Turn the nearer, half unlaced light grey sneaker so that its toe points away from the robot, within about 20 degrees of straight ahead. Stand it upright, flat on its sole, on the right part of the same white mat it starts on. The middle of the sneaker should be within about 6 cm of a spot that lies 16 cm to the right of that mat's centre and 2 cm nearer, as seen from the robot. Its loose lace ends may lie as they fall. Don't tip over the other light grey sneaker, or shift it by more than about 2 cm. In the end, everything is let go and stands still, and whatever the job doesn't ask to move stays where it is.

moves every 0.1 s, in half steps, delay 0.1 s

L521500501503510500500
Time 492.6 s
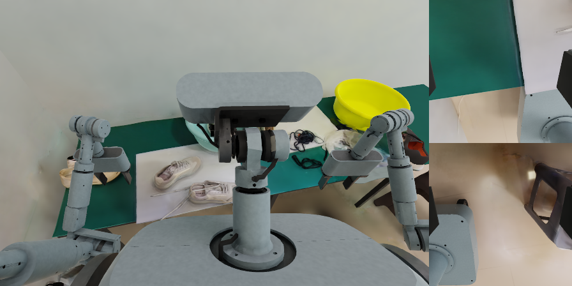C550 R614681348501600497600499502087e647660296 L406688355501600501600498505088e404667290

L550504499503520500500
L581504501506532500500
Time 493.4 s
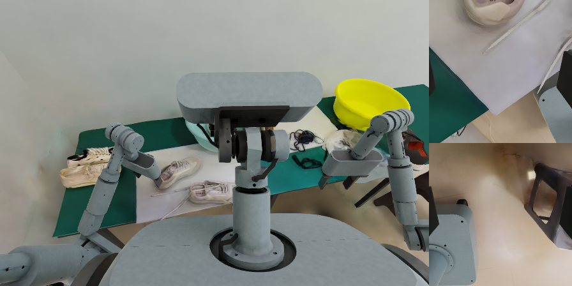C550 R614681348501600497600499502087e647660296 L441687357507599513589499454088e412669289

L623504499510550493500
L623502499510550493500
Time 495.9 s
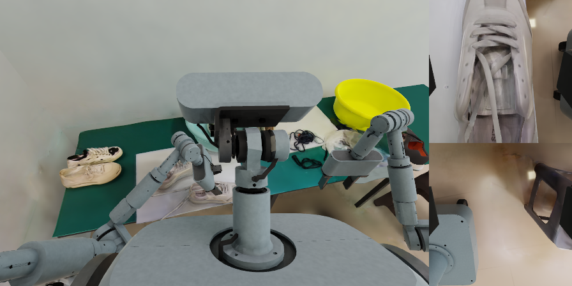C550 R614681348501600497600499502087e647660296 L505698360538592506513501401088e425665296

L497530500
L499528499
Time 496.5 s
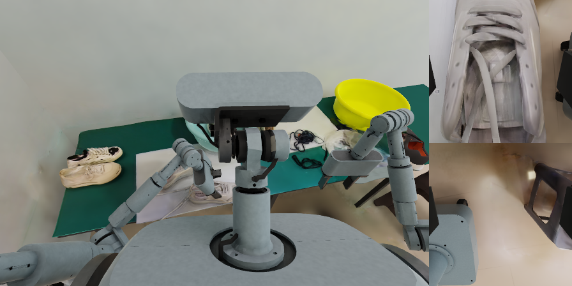C550 R614681348501600497600499502087e647660296 L505706360539592506513501401088e423667293

L499520499
L499520499
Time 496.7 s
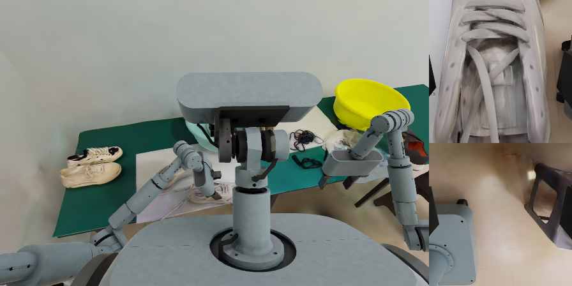C550 R614681348501600497600499502087e647660296 L505709360539592506513501401088e423668292

L500524500
L499528499
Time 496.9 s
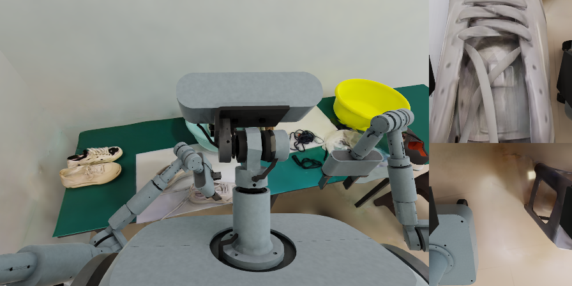C550 R614681348501600497600499502087e647660296 L505711360539592506513501401088e423668292

L499516499
L499512499
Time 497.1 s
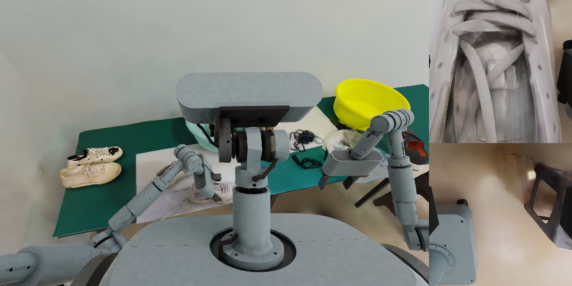C550 R614681348501600497600499502087e647660296 L505713360539592506513501401088e423668291

L500514500
L499510499500500500460
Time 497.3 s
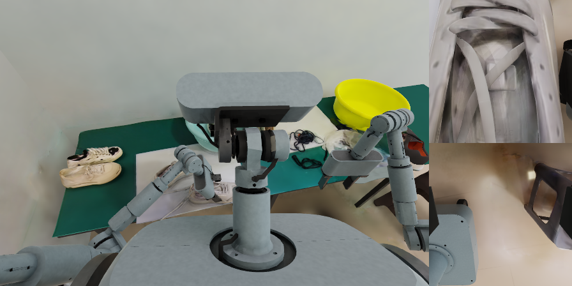C550 R614681348501600497600499502087e647660296 L505714360539592506513501401088e422668291

L499504499500500500460
L500502500500500500462
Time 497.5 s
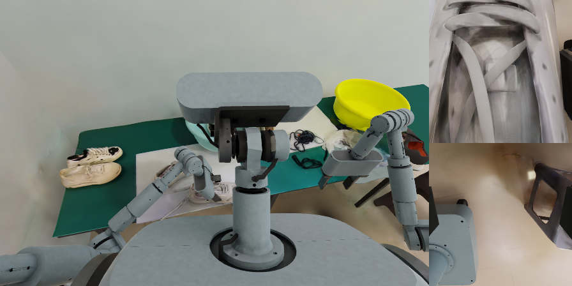C550 R614681348501600497600499502087e647660296 L505715360539592506513501401077e422669290

L500500500500502500464
L499500499500502500464
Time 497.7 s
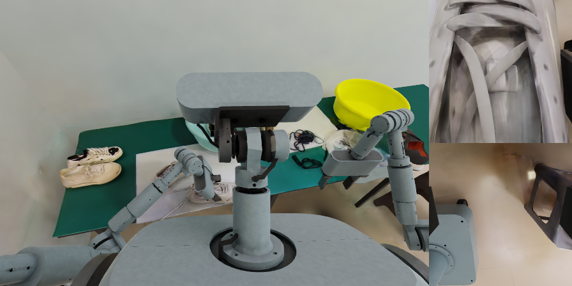C550 R614681348501600497600499502087e647660296 L505715360539592506514501401077e422669290

L499500499501500501464
L500490500
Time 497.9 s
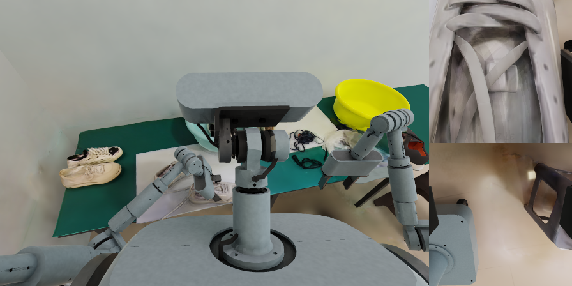C550 R614681348501600497600499502087e647660296 L505715360539592506514501401077e422669290

L500482500
L500468500
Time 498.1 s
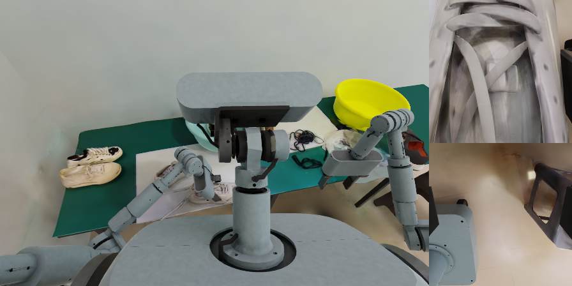C550 R614681348501600497600499502087e647660296 L505715360538592506513501401077e422669290

L500458500
L501460501
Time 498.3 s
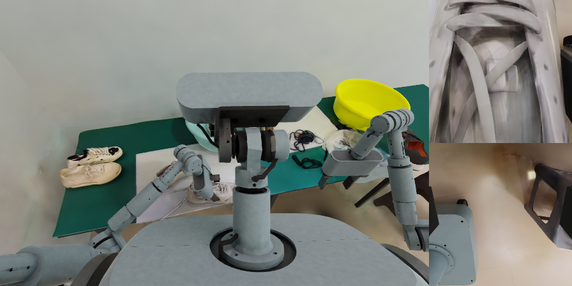C550 R614681348501600497600499502087e647660296 L503712359537593506513501401077e422668291

L501468501
L501482501
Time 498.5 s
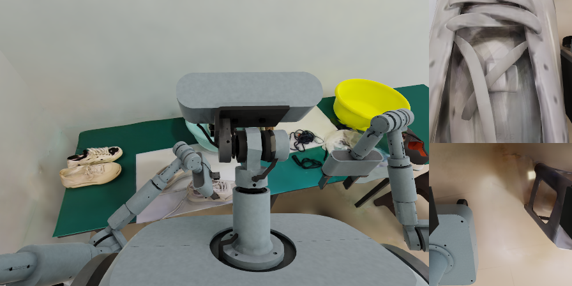C550 R614681348501600497600499502087e647660296 L503709359537593506513501401077e422668292

L501494501
hold
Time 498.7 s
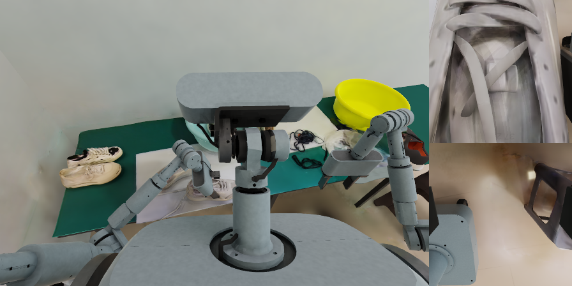C550 R614681348501600497600499502087e647660296 L503707359537593506513501401077e423667293

hold
hold
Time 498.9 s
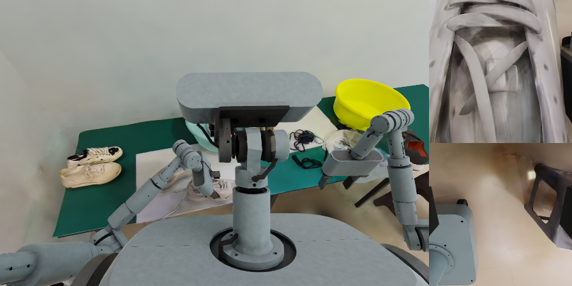C550 R614681348501600497600499502087e647660296 L503707359537593506513501401077e423667293

hold
hold
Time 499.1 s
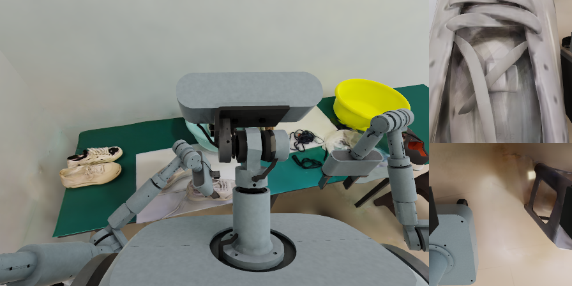C550 R614681348501600497600499502087e647660296 L503707359537593506513501401077e423667293

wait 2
L503500506499490499490
L503500511499480499490
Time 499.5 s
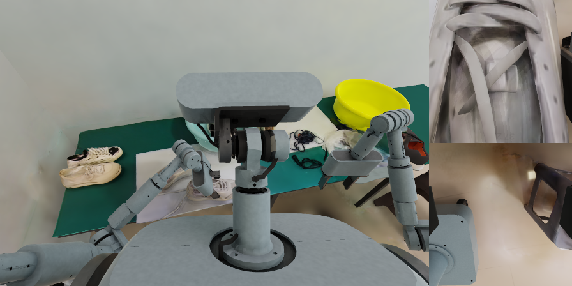C550 R614681348501600497600499502087e647660296 L503707359537593506513501401077e423667293

L506500517499468501490
L508500521499458501490
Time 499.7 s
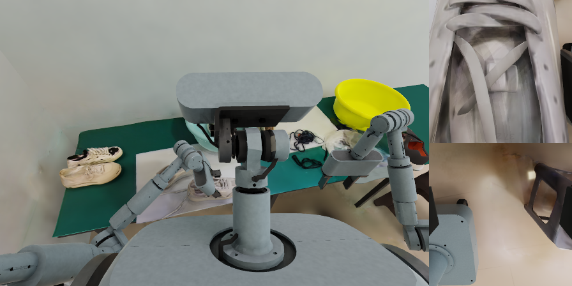C550 R614681348501600497600499502087e647660296 L504707360537593508520500402077e424668292

L512500522500454500490
L512500525500452500490
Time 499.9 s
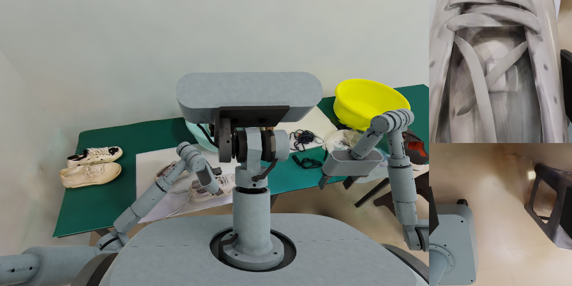C550 R614681348501600497600499502087e647660296 L505707364534593515540500408077e429669289

L512500525500450500490e520498496
L512500525500450500490e516496504
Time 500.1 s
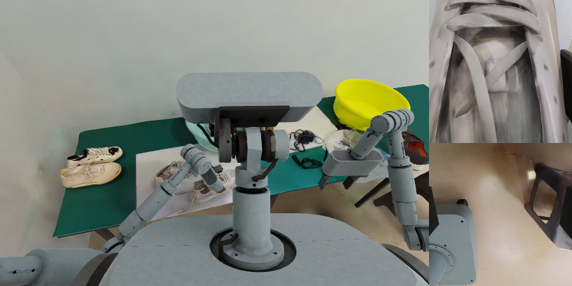C550 R614681348501600497600499502087e647660296 L506707366530593521557500418077e432669287

L510500525500452500490
L511500526500450500490
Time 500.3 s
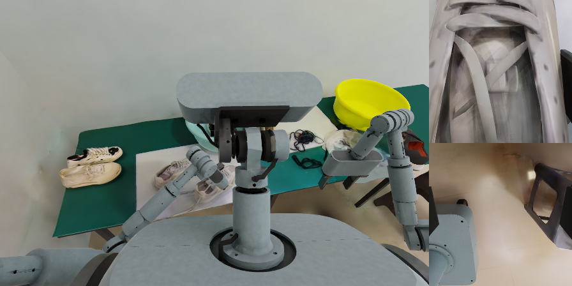C550 R614681348501600497600499502087e647660296 L507707368527593525568500427077e433669288

L512500525500450500490e529488510
L512498525500452500490e521484522
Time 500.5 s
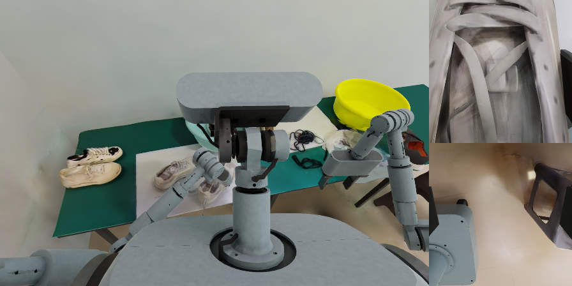C550 R614681348501600497600499502087e647660296 L508707372520593530584500445077e439668287

L508500527501452501490
L511502526500450500490
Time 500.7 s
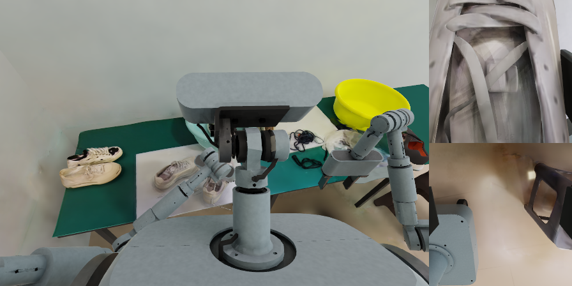C550 R614681348501600497600499502087e647660296 L508707375514593534593500462077e442666289

L512504522500454500490e529476524
L511506521500460500490e517474532
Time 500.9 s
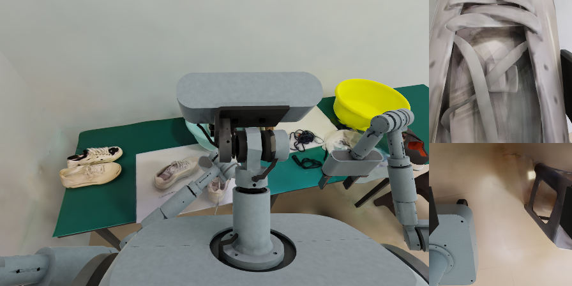C550 R614681348501600497600499502087e647660296 L510708377508593536598500480077e446664290

L505512521501470501490
L502520515500476500490
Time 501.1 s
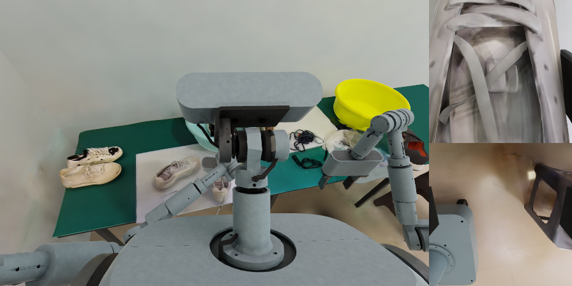C550 R614681348501600497600499502087e647660296 L510709379502593537600500494077e448661293

L503522508500484500490
L503522506501490501490
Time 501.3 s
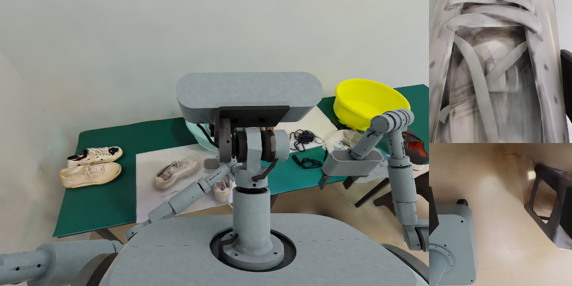C550 R614681348501600497600499502087e647660296 L511711380500593536600500501077e450660294

L501520501
L499516501e485498511
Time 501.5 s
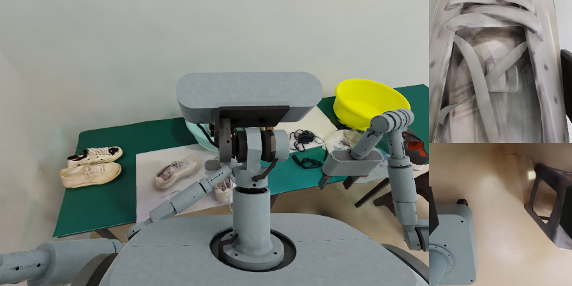C550 R614681348501600497600499502087e647660296 L511714381498593537600500505077e450660295

L497516500e484498512
L499512501
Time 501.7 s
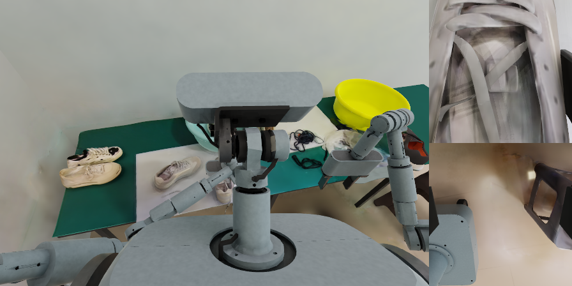C550 R614681348501600497600499502087e647660296 L512714381498593537600499506077e449659295

L499508501
hold
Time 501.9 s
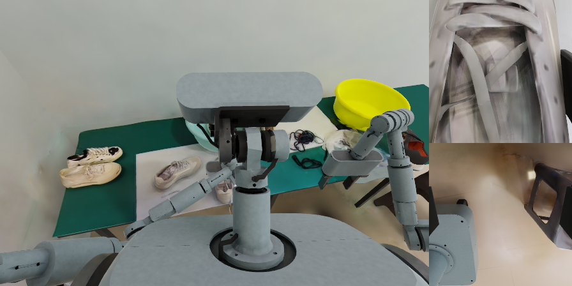C550 R614681348501600497600499502087e647660296 L512715381499593538600499506077e448659296

hold
hold
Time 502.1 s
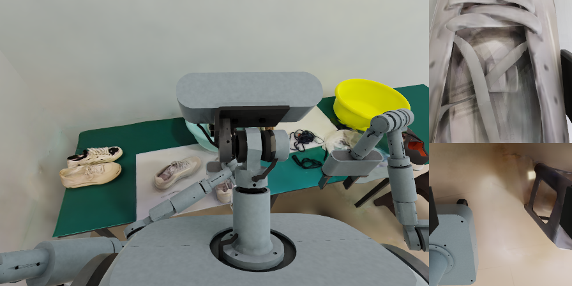C550 R614681348501600497600499502087e647660296 L512715381499593538600499506077e448659296

hold
hold
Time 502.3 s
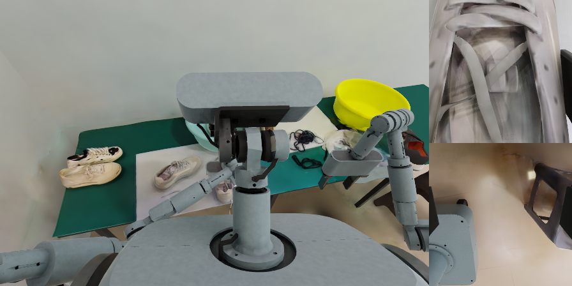C550 R614681348501600497600499502087e647660296 L512715381499593538600499506077e448659296

hold
hold
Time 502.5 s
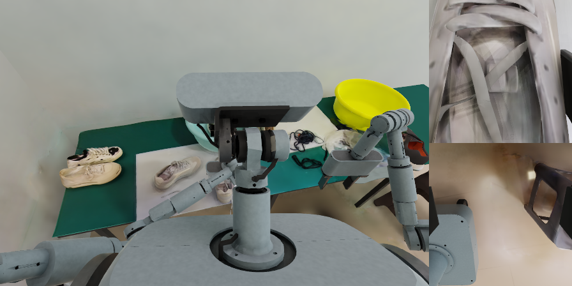C550 R614681348501600497600499502087e647660296 L512715381499593538600499506077e448659296

L499500499500502500514
L500500500500502500512
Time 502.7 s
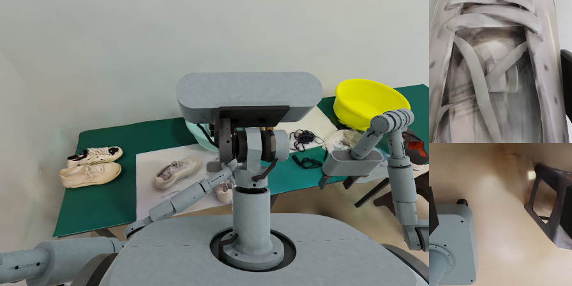C550 R614681348501600497600499502087e647660296 L512715381499593538600499505078e448659296

L500502500500500500508
hold
